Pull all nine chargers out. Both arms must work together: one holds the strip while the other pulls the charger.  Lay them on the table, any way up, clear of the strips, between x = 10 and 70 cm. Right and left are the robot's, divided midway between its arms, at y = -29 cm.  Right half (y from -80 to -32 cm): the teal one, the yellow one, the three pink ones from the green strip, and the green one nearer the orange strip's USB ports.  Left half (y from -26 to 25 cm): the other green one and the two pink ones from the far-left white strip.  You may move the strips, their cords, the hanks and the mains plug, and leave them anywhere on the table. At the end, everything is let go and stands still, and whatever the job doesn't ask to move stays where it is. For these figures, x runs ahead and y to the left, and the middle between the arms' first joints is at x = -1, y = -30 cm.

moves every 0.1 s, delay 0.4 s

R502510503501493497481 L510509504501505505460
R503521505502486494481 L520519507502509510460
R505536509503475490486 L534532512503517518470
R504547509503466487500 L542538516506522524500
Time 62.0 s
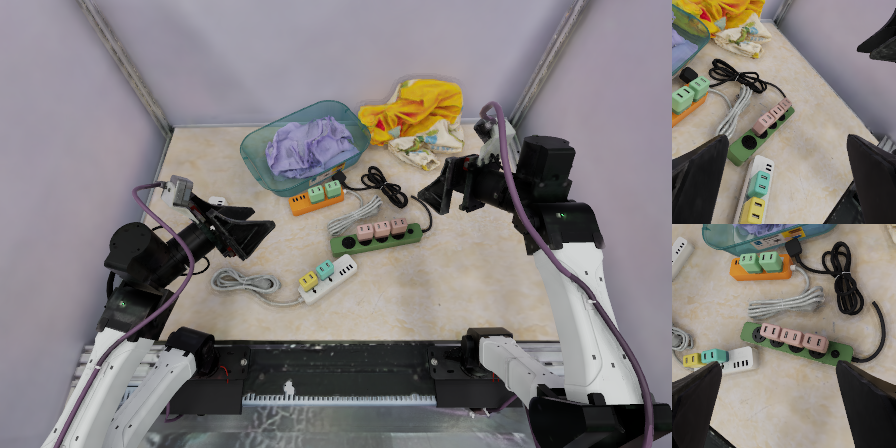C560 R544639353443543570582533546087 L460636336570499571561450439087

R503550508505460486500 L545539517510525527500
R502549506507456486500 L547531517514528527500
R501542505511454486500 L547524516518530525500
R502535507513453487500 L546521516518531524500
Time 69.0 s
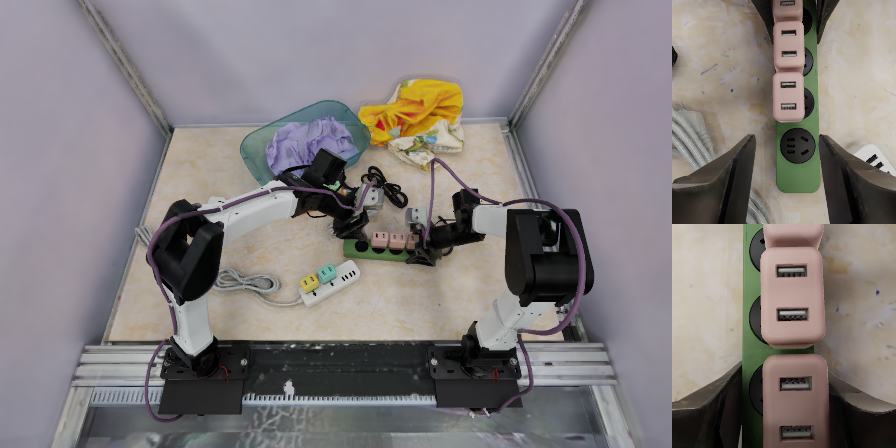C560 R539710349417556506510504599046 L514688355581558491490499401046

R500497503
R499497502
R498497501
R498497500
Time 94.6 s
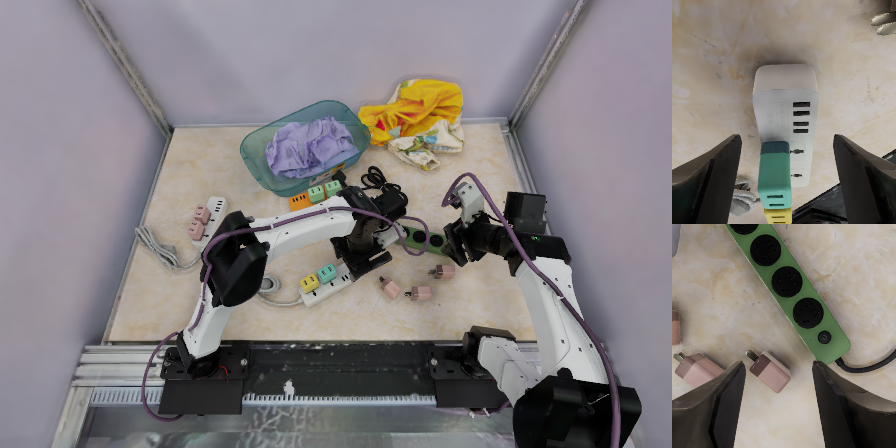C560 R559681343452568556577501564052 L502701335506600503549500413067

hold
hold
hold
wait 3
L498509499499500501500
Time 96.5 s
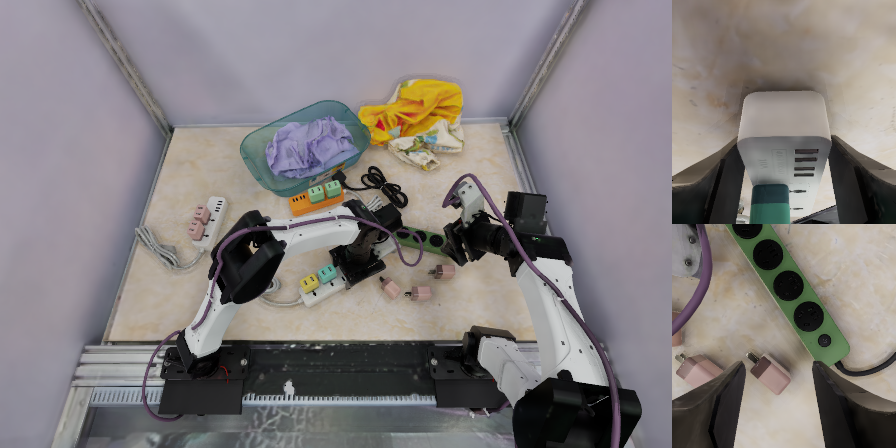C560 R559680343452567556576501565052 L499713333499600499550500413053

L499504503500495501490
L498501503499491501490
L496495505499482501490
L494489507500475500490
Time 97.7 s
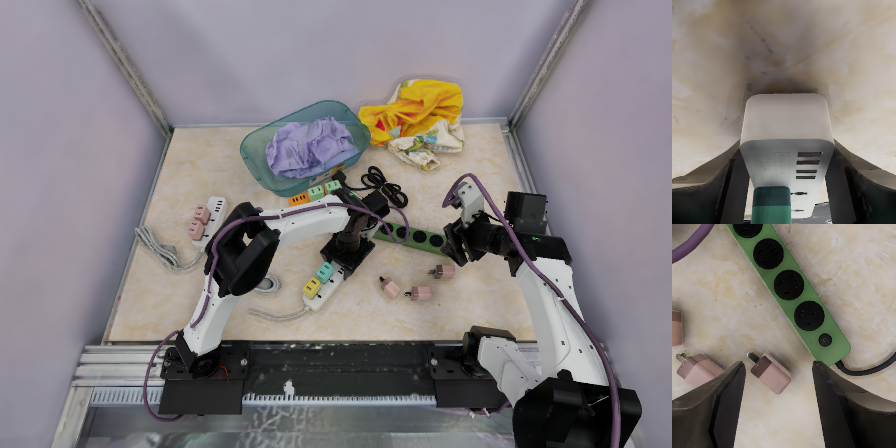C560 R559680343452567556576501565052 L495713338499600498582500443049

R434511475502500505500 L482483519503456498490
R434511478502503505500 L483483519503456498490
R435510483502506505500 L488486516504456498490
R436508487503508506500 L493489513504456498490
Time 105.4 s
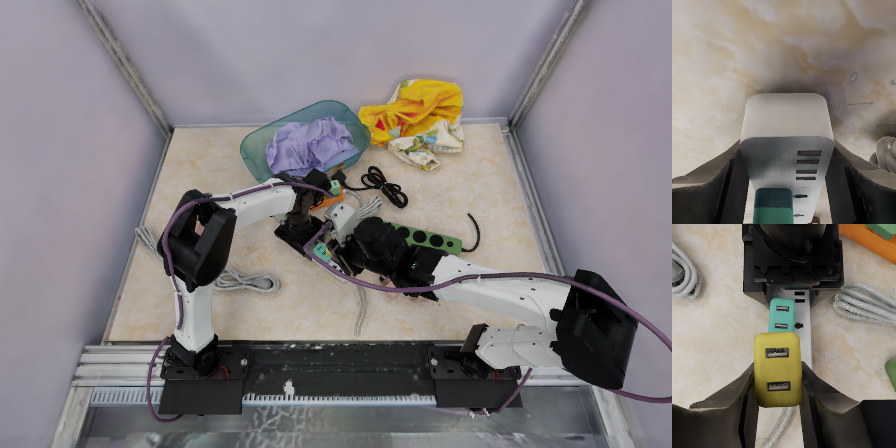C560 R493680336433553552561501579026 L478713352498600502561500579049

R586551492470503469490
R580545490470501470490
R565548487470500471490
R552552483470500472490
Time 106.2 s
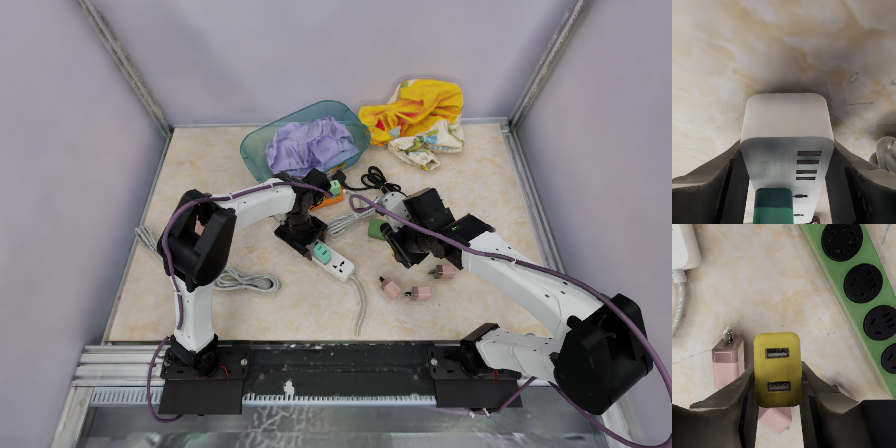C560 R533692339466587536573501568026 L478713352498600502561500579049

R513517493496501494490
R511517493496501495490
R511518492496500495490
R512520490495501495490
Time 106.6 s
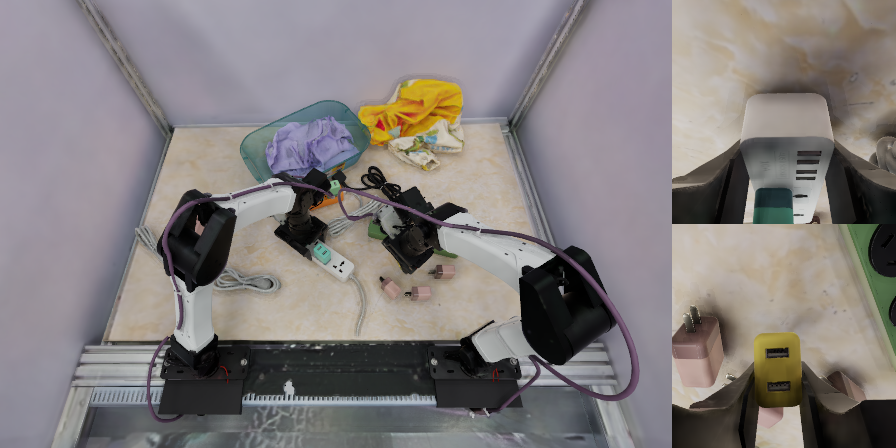C560 R537703337481596518573502568026 L478713352498600502561500579049

R513516488494501495521
R512511488494501495521
R512495488494500496520
R512481488494500496500
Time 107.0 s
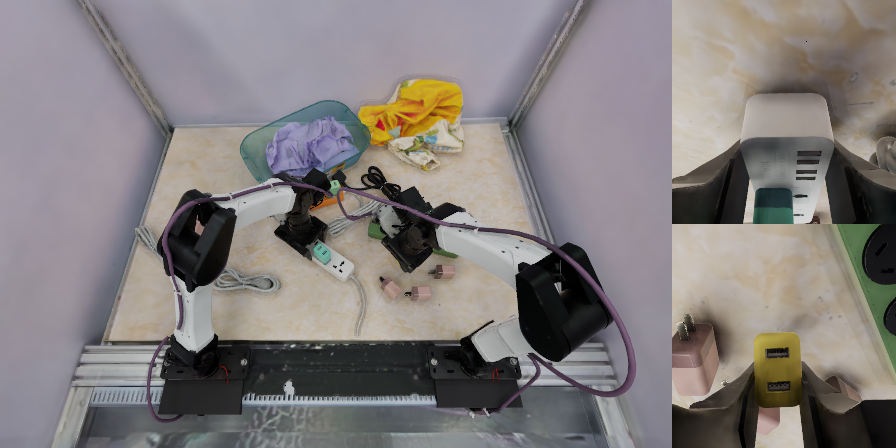C560 R537704338482596519573500568026 L478713352498600502561500579049

R496467490500500502508
R479458492507498509508
R459466490515497517506
R445477489518497522500
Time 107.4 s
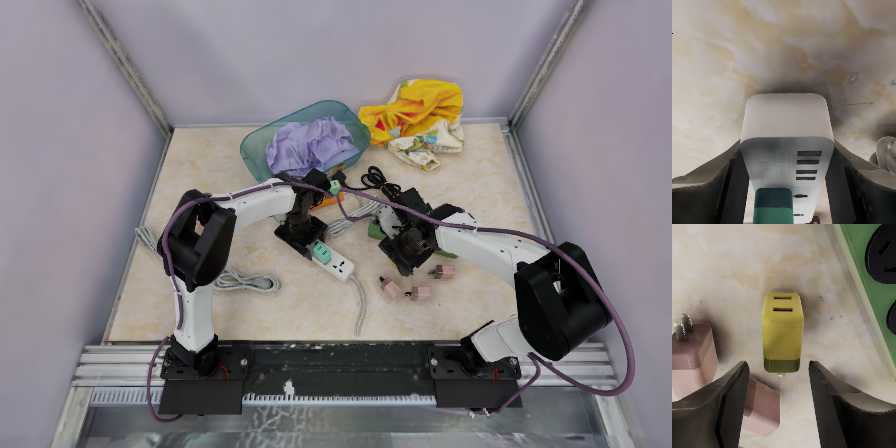C560 R538704337482597518573500568046 L478713352498600502561500579049

R436488492521498527500
R434496496521500529500
R433497504523501530500
R431492512526502533500
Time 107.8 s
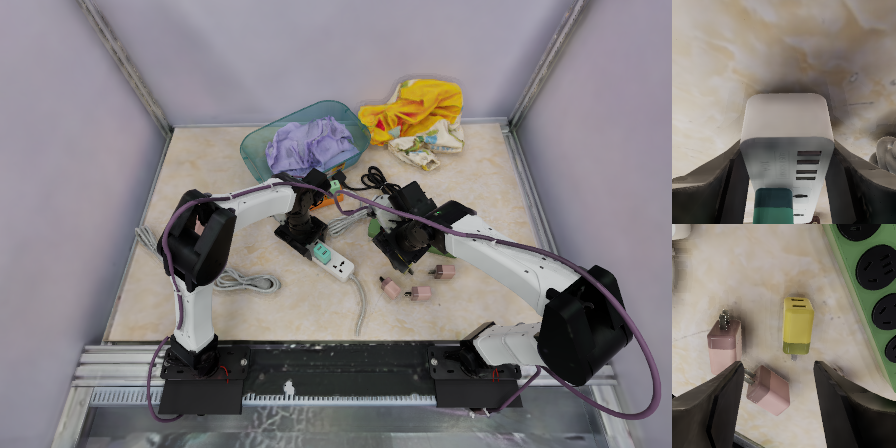C560 R529691338471591530570499572054 L478713352498600502561500579049

R435492520528502534500
R439492524528502534500
R452501528523503528500
R462505528519503524500
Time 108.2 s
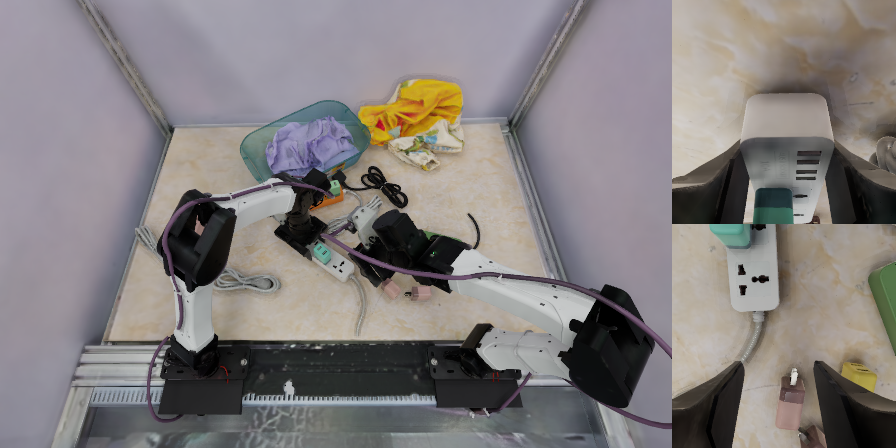C560 R509689333446572544564501577054 L478713352498600502561500579049

R471510526514504518500
R475515523510503513500
R480516519507503509493
R484515516505502506493
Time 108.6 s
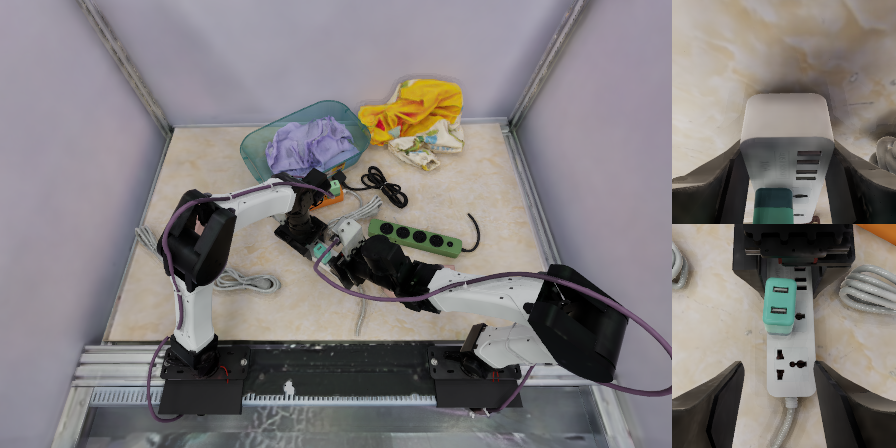C560 R492692337430546555561500579054 L478713352498600502561500579049

R489506513504502506484 L499503499500500502490
R492499510504502506489 L498505499
R497497507503502504460 L498505499
R500500505502502503463 L498505499
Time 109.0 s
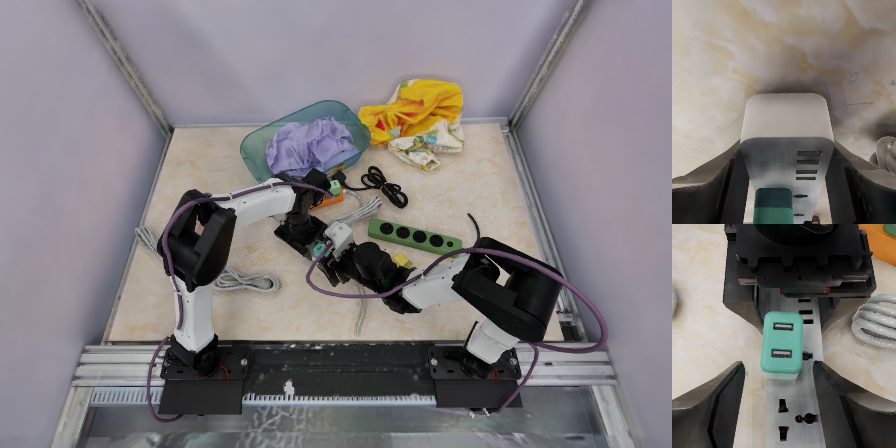C560 R485700342427536558562500578050 L478713352498600502561500579049

R501502503501501501474 L498505499
R500502502500501501475 L498505499
R500502502500500501475 L498505499
R501489501502500503490 L498505499
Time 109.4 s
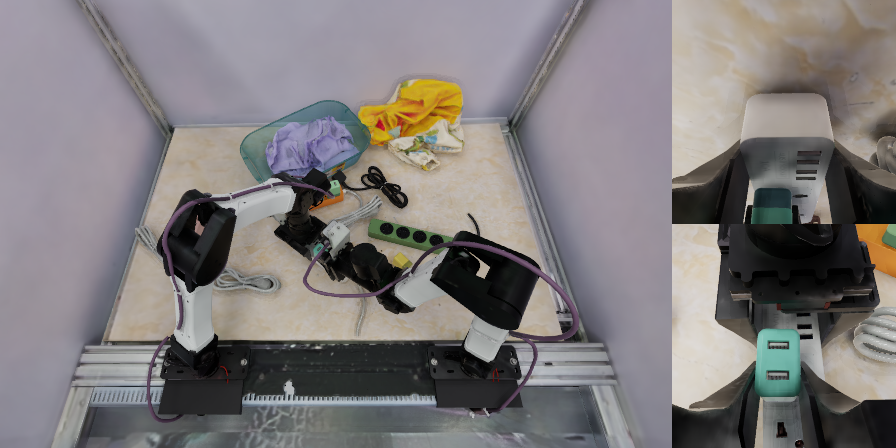C560 R483701345427531560563500577027 L478713352498600502561500579049

R502477500504500506490 L498505499
R503463499506501508490 L498505499
R505450498507501510490 L498505499
R507439496508501511490 L497505500500500503490
R507429496510501513490 L494506503502500506490
R502432501511501514490 L488507508504499508490
R503456500507501509490 L489506508504499507490
R506495498499501497490 L493502506503499504490
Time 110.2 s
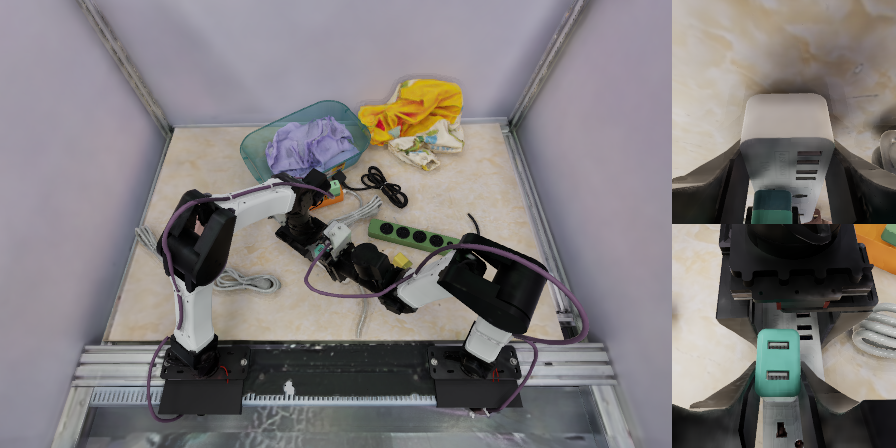C560 R484700344427532560563500577026 L479713351501600500561500579049

R508511496493501490490 L495499506503499503490
R507509496494501491490 L495499506503499503490
R506502498496501494490 L495500506503499503490
R505499498498501497490 L495500506503499503490
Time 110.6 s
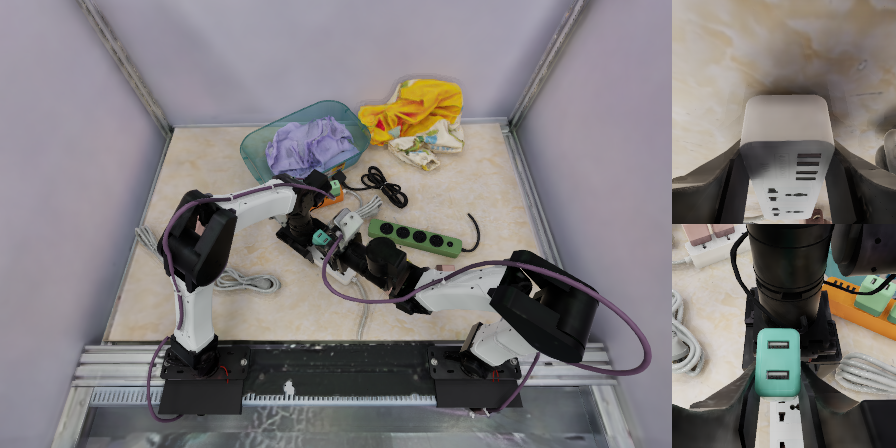C560 R484679343423515562563501578026 L479713351501600499562500579049

R504501498499501497490 L495500506503499503490
R503499499 L495500506503499503490
R503497500 L495500506503499503490
R502495500 L495500506503499503490
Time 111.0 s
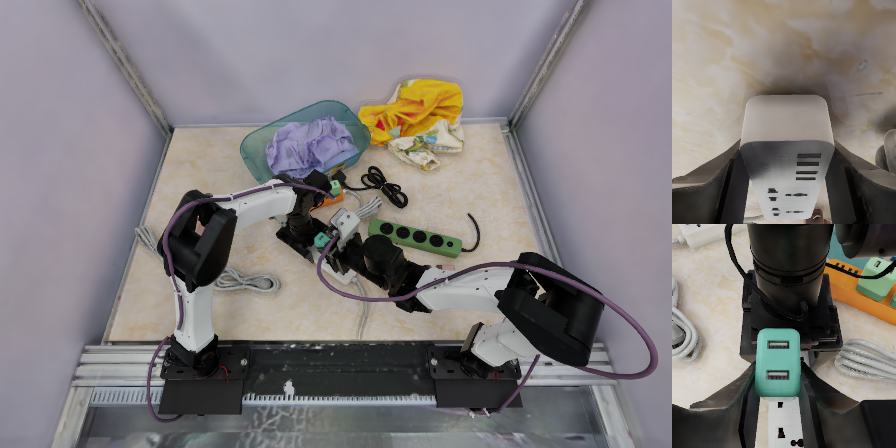C560 R485682343424523561563501578026 L479713351500600499562500579049

R501495501 L495500506503499503490
R501497501 L495500506503499503490
L495500506503499503490
L495499506503499503490
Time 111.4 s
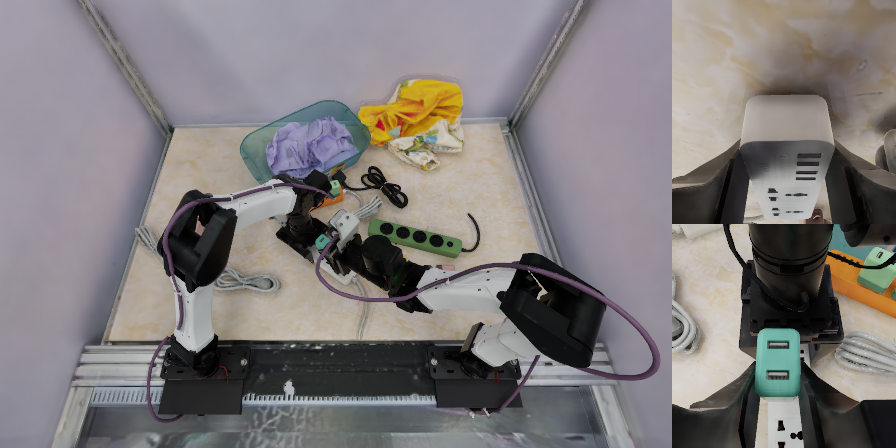C560 R486683342425526561563500578026 L479713351500600499562500579049

L495500506502499503490
L495500506503499503490
R512500501495501495490 L497498503501500501515
R524498501490502490490 L499497500500500500515
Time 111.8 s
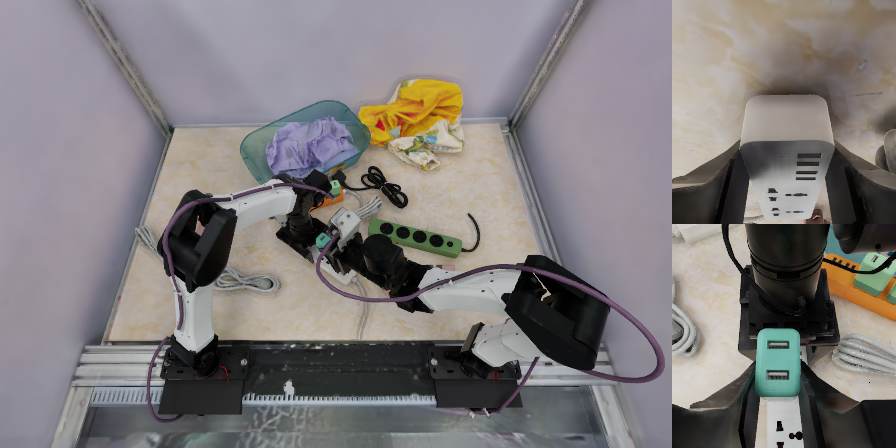C560 R486681342425525562564500577026 L479713351500600499562500579049

R546507503481503481490 L499493500500500500515
R562518503474504474490 L506487496498500497500
R572543499467504467490 L506472497499501497500
R576565489462502462490 L506458498499502497500
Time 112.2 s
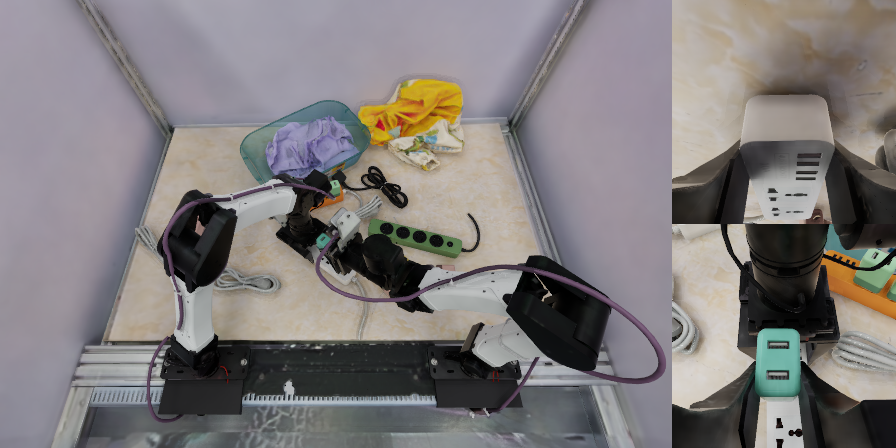C560 R487681342426528561564500577026 L478713351499600500562500579055

R566577481459501460490 L505451505502512495484
R554579478458500461490 L508447513506522491484
R536569478463500467490 L507451517509533489488
R525556478469499473490 L505454518511540489500
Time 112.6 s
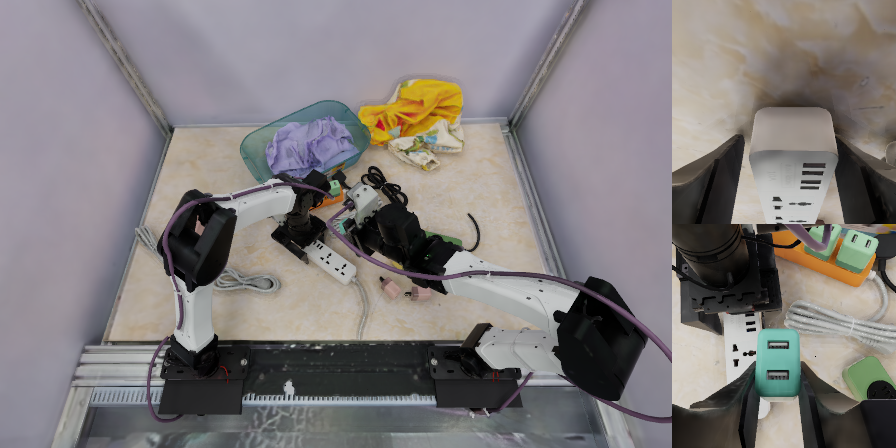C560 R503678349438548562571501570026 L476713351494600501562503579063

R519540481479499482490 L508455519513545488500
R515529485487499489490 L511455522514547486500
R512523489492500494490 L514455525516548485500
R510521491495500496490 L515455527517549484500
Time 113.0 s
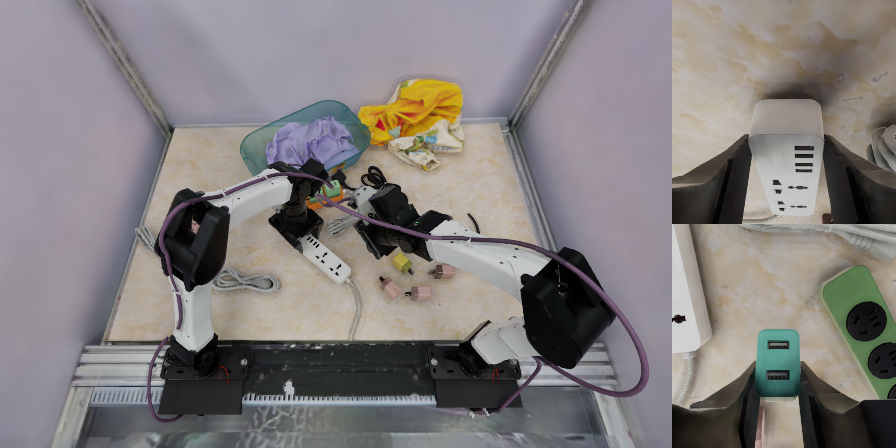C560 R516697348463583541574500567026 L473707356492600505573503568050

R510522491495500496490 L517454527517550484500
R510524491495500496490 L519453527518551483500
R510520491494500496521 L521453527518552482500
R510516491494500496521 L522452528518552482500
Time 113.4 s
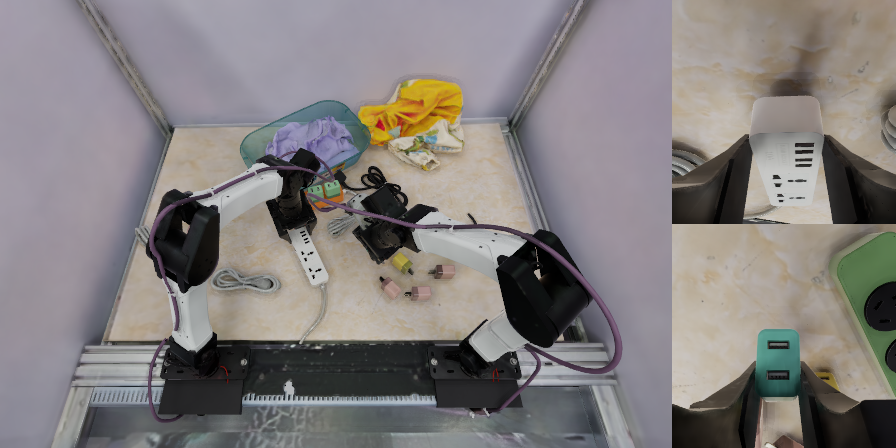C560 R517702346470590532573500568026 L468703359495599512591500540050

R510498491494500496520 L522451528519552481500
R510482491494500496500 L523450529519553481500
R502468498497490500505 L523449529520553481500
R495459505500481506505 L522447530521554481500
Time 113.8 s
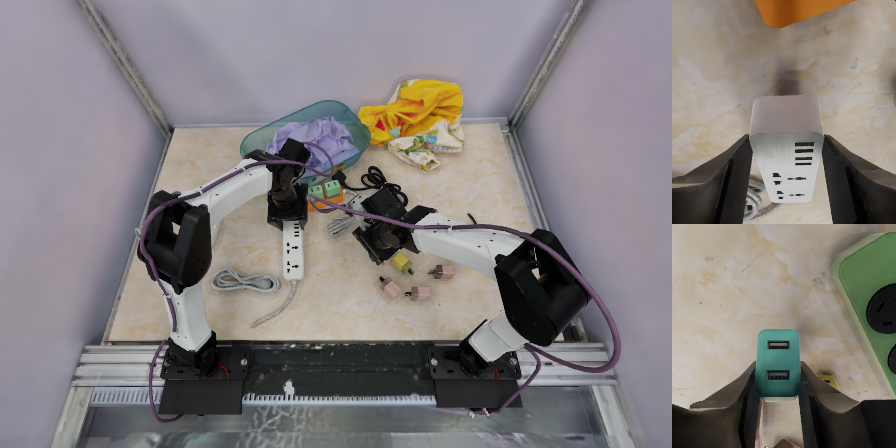C560 R517703346470590532573500568035 L464700366504598519600497496050

R488465509502470511500 L523448531522554481500
R485476509501463513500 L523450530521555481500
R480485508501457514500 L527457530520554482500
R476489508501454516500 L531465529519553483500
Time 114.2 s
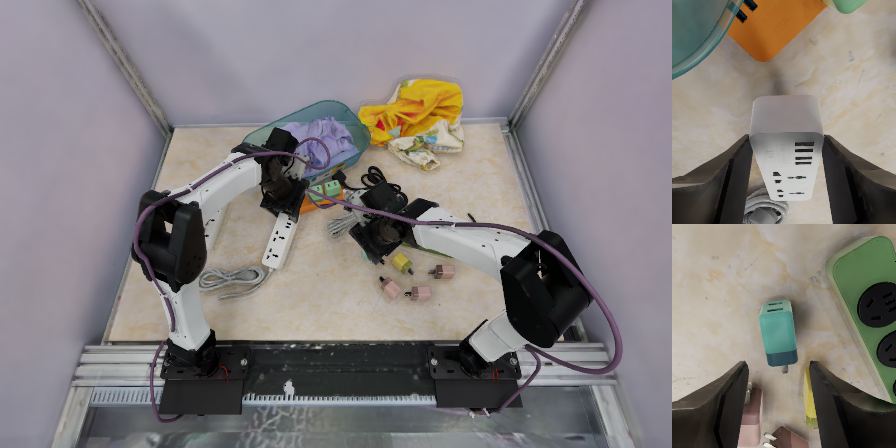C560 R517697347469590532571500570049 L461696372518596521590493457050

R473492508501453516500 L537482523514543484500
R472493506501453517500 L542492517511534485500
R475494502500458516500 L540488512509524485500
R479495498499463515500 L538479511510518484500
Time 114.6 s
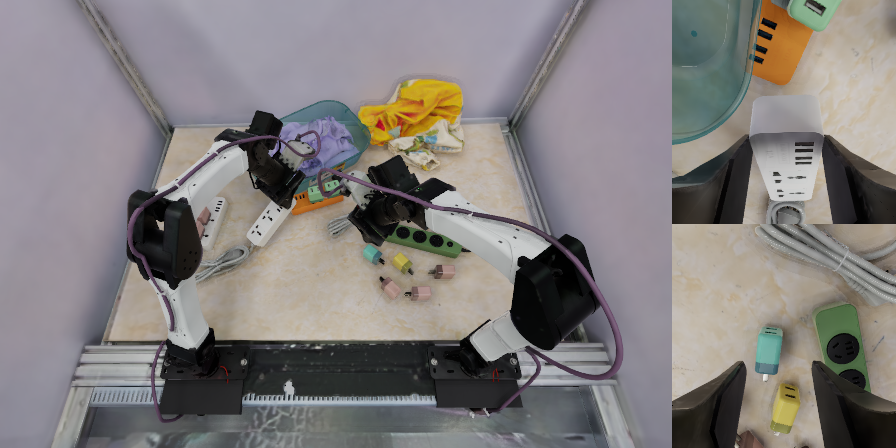C560 R512685354449582527548501588051 L459689381532592523565496424050

R487502490496474510500 L535472511510514484500
R494506486494483506500 L534470511510513484500
R498509483492490504500 L534470511510512484500
R500510486492494503500 L534470511510512484500
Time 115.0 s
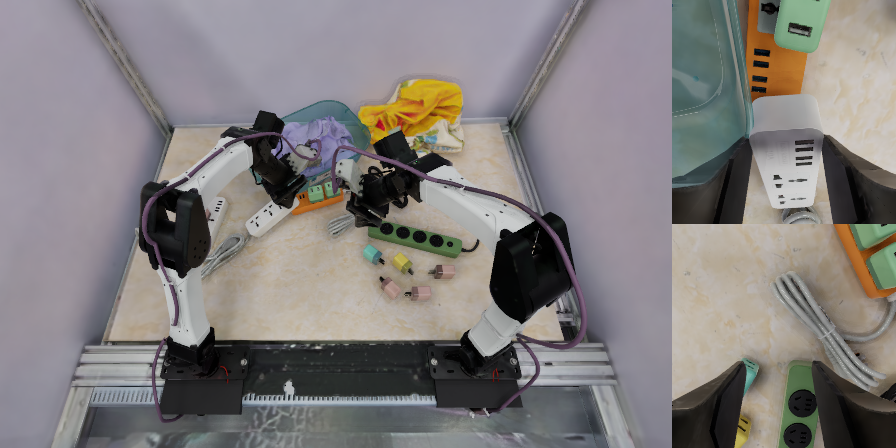C560 R505679361431572510511497599051 L461695384538591515546496411050

R500510489492496502500 L532471511509510485500
R500510489492497502500 L528474510508508486500
R500510490492498501500 L523480506506506489500
R501508493494499501500 L516486501503504491500
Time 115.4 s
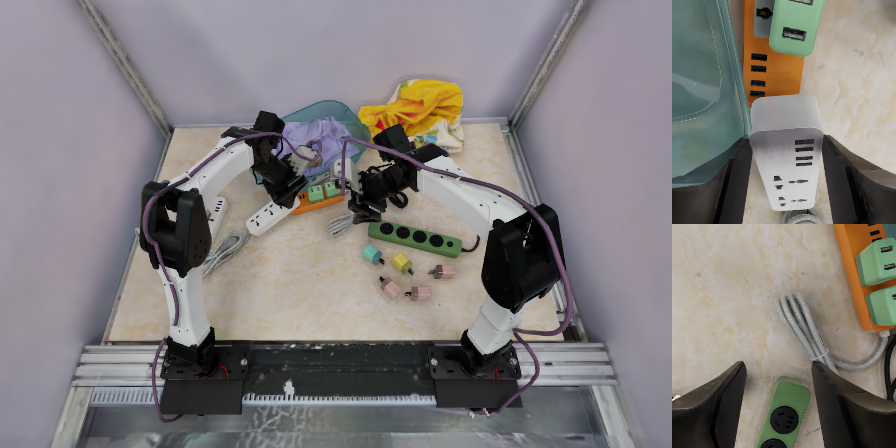C560 R503678361427568500495494600051 L462694384539591515543496410050

R501505495496500500500 L509491496500502494500
R501502497 L504493494498500496500
R501502498 L501495493498500498500
R501502499 L499496494
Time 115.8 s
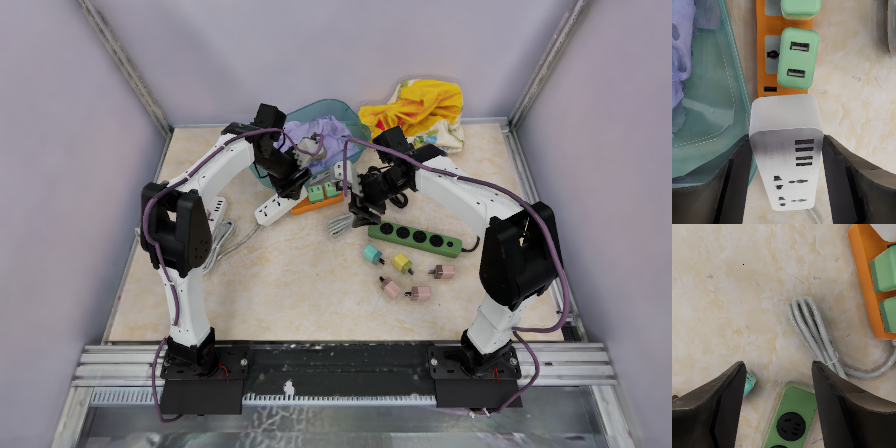C560 R502679359426567495492499600051 L468690388548586519536501407050

L498498494
L498501495497499501500
L498504495497499501500
R501502499 L497506495497499502500
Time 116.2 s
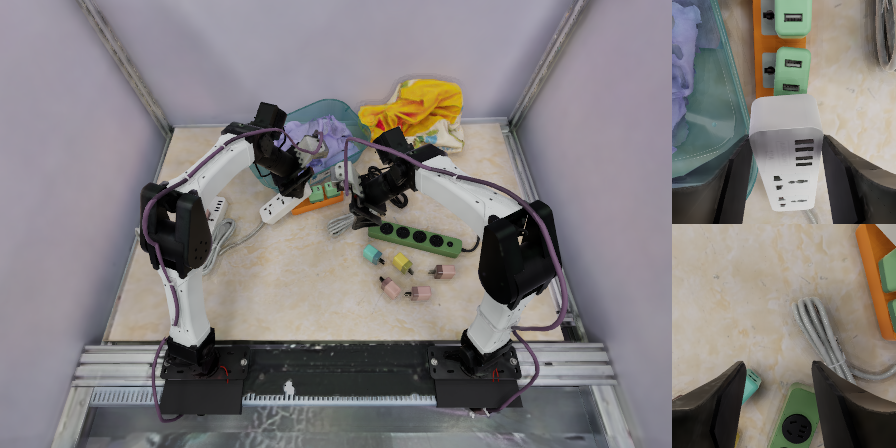C560 R503680358426567493492501600051 L470688388552583519534500406050

L497506496497498502500
L497506496497499502500
L497506497497498502500
L496505497498499502500
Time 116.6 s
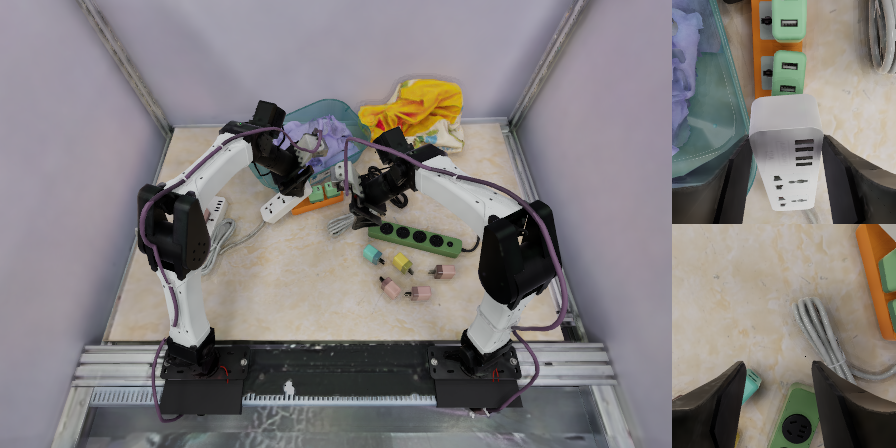C560 R503680358426567493492501600051 L471686388553582519534500406050

L497505498
L497505499
L498505499
L498504499
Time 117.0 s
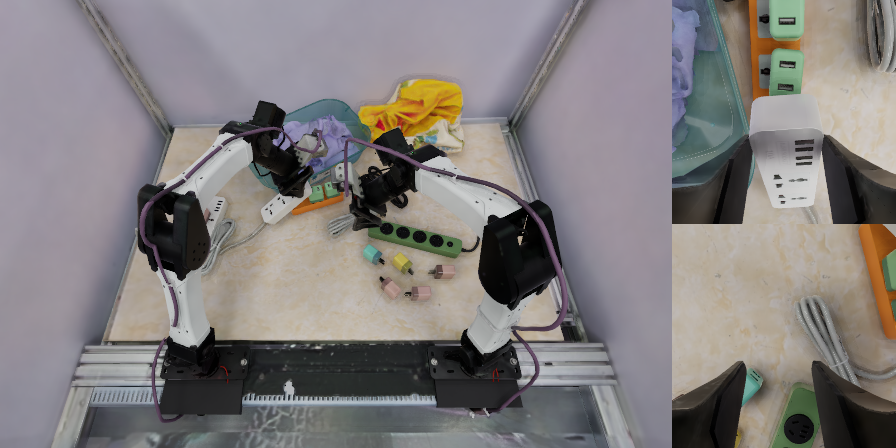C560 R503680358426567493492502600051 L470686387553583519534499406050

L498504499
R500499502 L498504499
L498504499
L499503499
L499503499
L500502500
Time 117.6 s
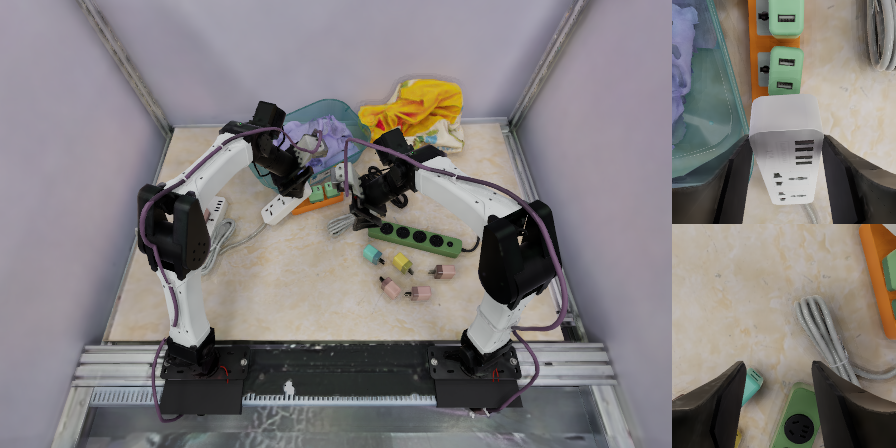C560 R503681358426567493492502600051 L470687387553583518534499406050

hold
hold
hold
R509498507 L501502493499500500491
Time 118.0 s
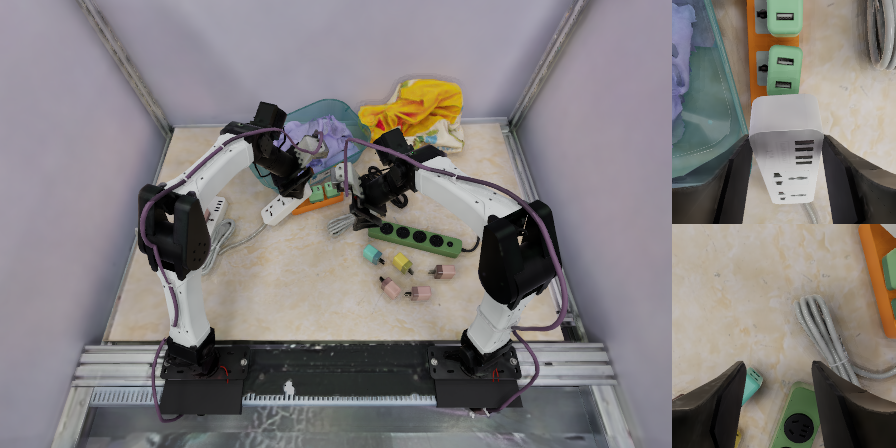C560 R503681358426567493492502600051 L470687387552584518534499406050

R518497513 L501502486499499500491
R530496520 L503503471499499502491
R536495524 L503498460499499502490
R530496518500496501500 L505499448498498505490
R523497510499494502500 L508501446498498507490
R510498500498493502500 L512505448499497510490
R500497495498493503500 L515508451499497512490
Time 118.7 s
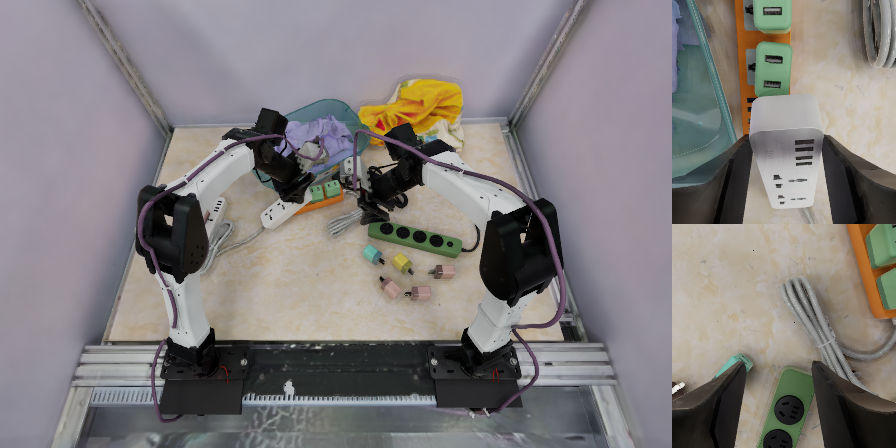C560 R509680363427568497496501600051 L470690382551584517534499406050

R495496493498494503500 L517511453499497514490
R495496494498496503500 L519513453498496516490
R495496495499496504500 L519514452497495516490
R494496496499497504500 L519514450496494517490
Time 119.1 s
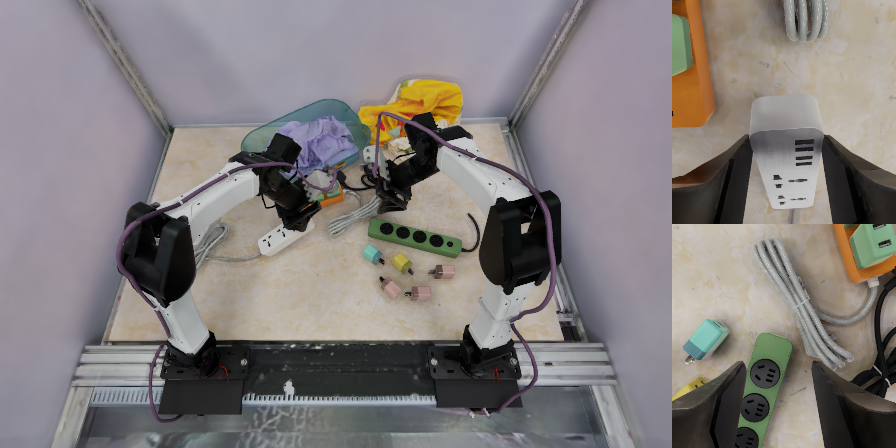C560 R518680370428569498498500600051 L472692365545589511533496406049

R495496497499497503500 L516515453496493516490
R496498498 L513518457495493516490
R498499499 L513520462495493515490
L514518465496493514490
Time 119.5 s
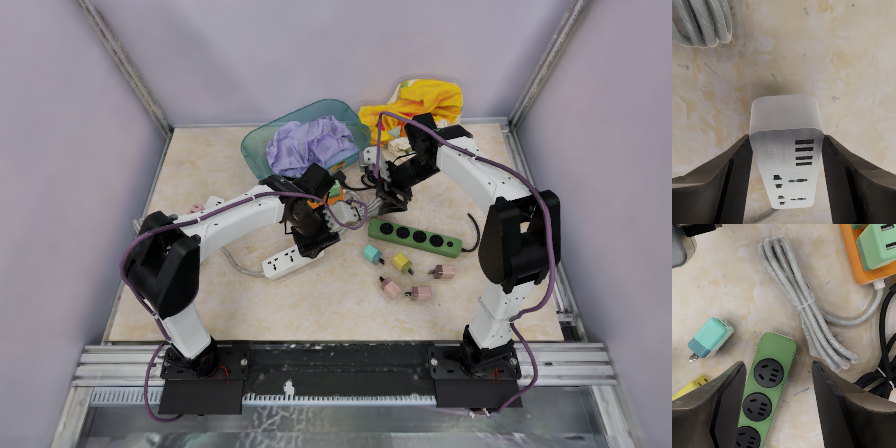C560 R518680368427569496495501600051 L480698346528596507530498405049

L518513468497493512490
L522508471498494510490
L520505477499494507490
L514504482499495506490
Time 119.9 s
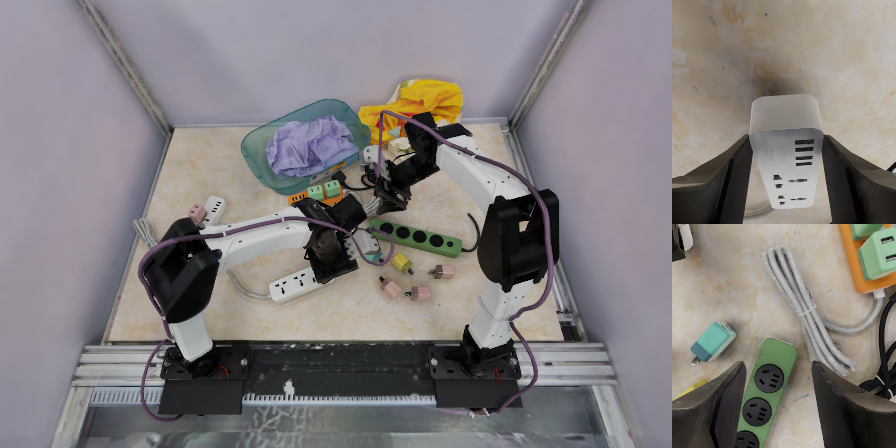C560 R517679368426567494493501600051 L487703331514599503530498405049

L505504491499495506490
L502505497498495506490
L500504501499496505490
L499502501499497504490
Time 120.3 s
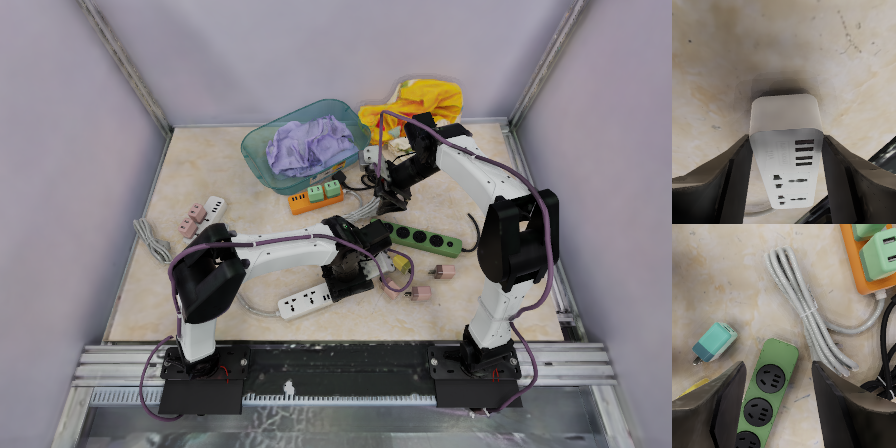C560 R517679368426567493493502600051 L493706321506600501532499405049

L499501501500498503490
L499501501500498503490
L499501501500498503490
L499500501500498503519
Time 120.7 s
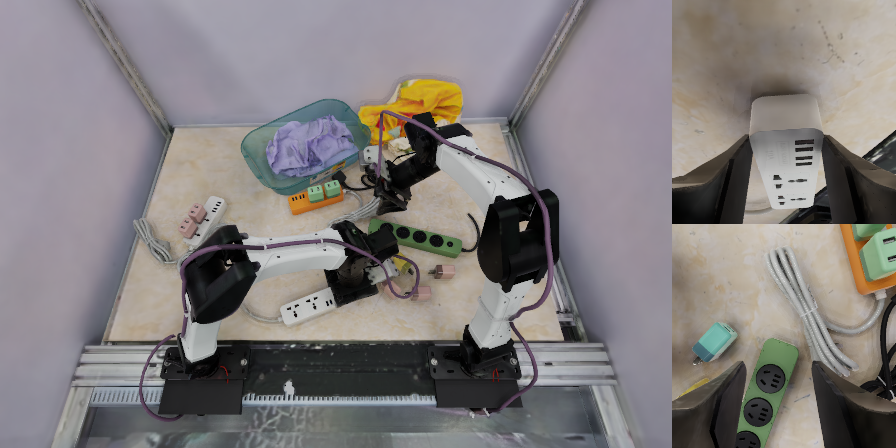C560 R517679368426567493493502600051 L494708319502600500534499406049

L499499501500499502519
L500494501500499501516
L501489500
L498475505501500496500
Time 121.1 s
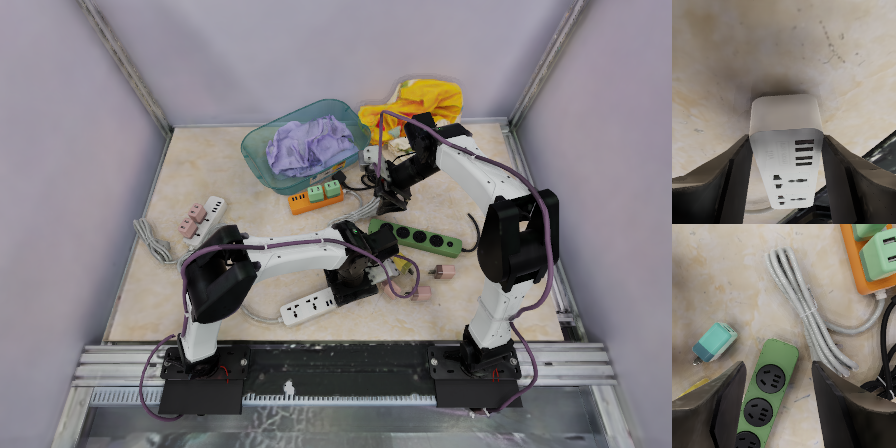C560 R517679368426567493492502600051 L494708319501600500535499406050

L492463509502500492500
L476458530504501486500
L464453551507502480500
L454459568508503478500
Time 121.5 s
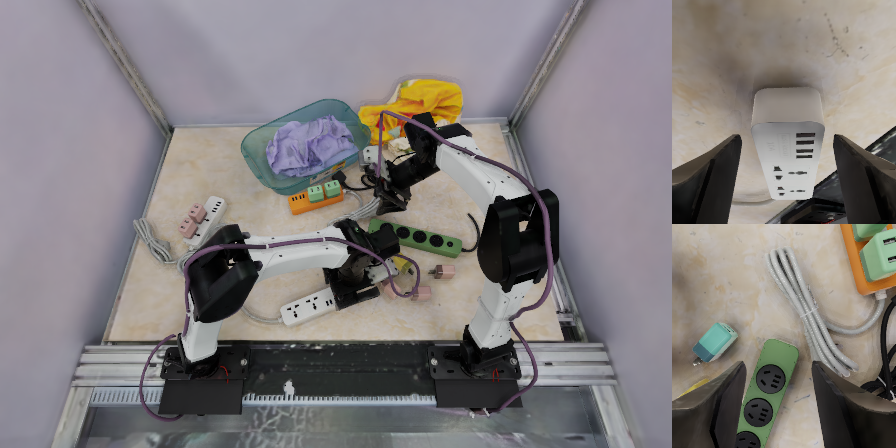C560 R517679368426567493492502600051 L494706319499600499535500406067

L456470575508506477500
L467478577508510477480
L475481578508512476480
L485478581509513475486
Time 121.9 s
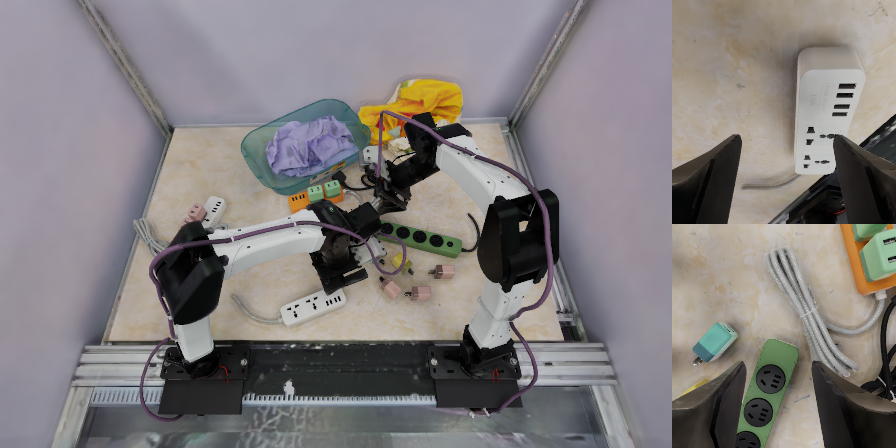C560 R517679368426567493492502600051 L485695329507600504540500408067

L494473589511513473500
L503480590512513474500
L507489585510513476500
L517503560508512481500
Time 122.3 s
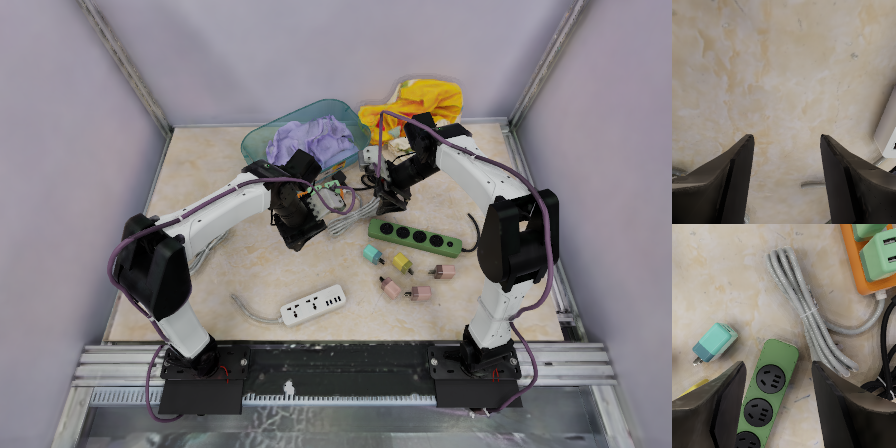C560 R517679368426567493492502600051 L469690349521598508543499410048

L527512538506511485500
L526510515505510489500
L522501509505508491500
L518495507505507492500
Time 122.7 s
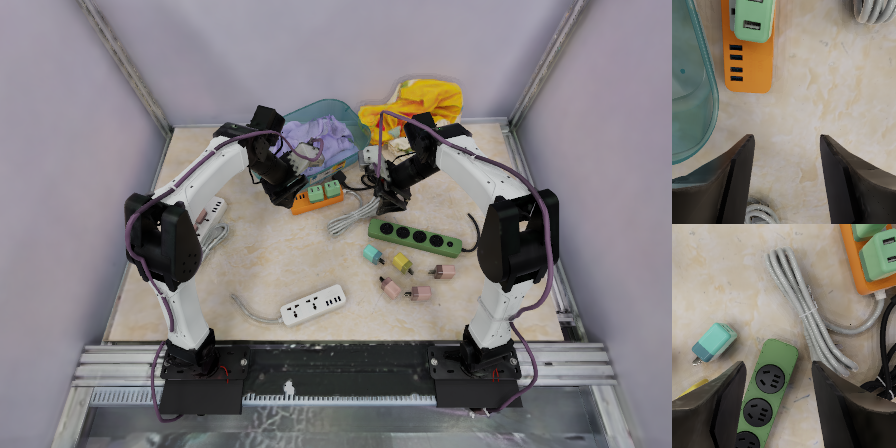C560 R517679368426567493492501600051 L464684377540590516541498409048

L514495506505506493500
L513495506505505493500
L513495506505505494500
L511496505504504495500
